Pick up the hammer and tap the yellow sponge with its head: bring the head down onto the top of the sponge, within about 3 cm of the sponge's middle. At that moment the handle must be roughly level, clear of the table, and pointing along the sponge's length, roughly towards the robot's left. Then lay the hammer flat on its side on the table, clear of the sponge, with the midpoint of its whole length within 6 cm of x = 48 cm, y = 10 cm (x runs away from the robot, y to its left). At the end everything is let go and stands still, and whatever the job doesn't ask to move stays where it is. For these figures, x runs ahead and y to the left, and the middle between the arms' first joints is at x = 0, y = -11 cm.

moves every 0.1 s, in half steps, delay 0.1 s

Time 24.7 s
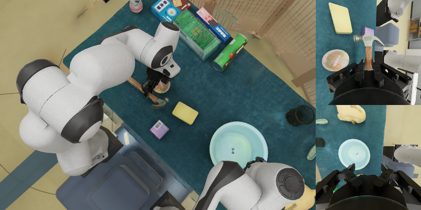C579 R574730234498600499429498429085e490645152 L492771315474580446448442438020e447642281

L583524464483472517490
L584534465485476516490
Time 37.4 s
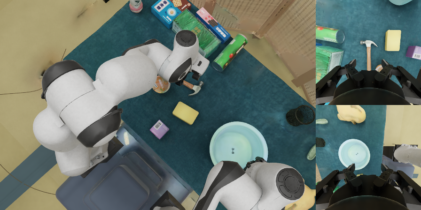C579 R574730234498600499429498429085e490645152 L533776339511599494448500415084e456645280

hold
hold
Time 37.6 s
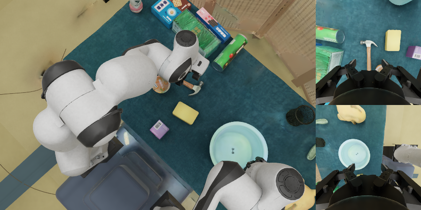C579 R574730234498600499429498429085e490645152 L533776339511599494448500415084e456645280

hold
hold
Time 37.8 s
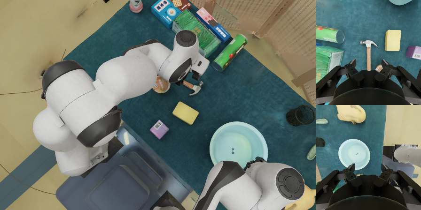C579 R574730234498600499429498429085e490645152 L533776339511599494448500415084e456645280

hold
hold
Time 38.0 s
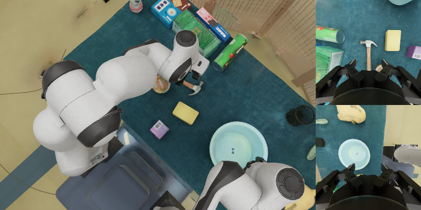C579 R574730234498600499429498429085e490645152 L533776339511599494448500415084e456645280

hold
hold
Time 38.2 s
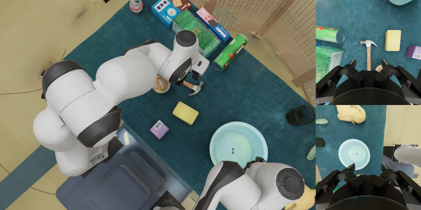C579 R574730234498600499429498429085e490645152 L533776339511599494448500415084e456645280

hold
hold
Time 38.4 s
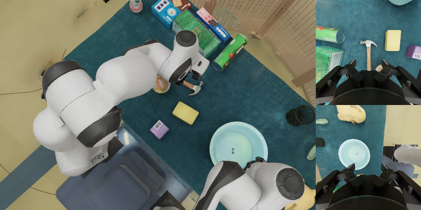C579 R574730234498600499429498429085e490645152 L533776339511599494448500415084e456645280

done
